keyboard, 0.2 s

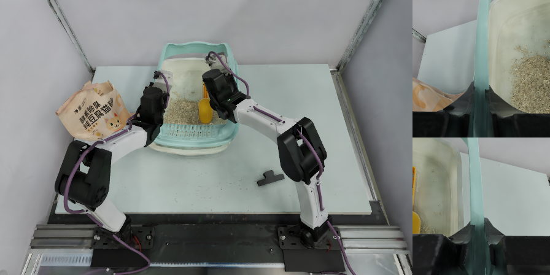R 78 761 678, 23 32 92, 91 -41 -9, 9. L -213 773 643, -11 26 96, 92 39 0, 10. Camera 949, -2 86 51, 100 3 0

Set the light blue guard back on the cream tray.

R> a3 f9 x9 L> a3 f9 x10
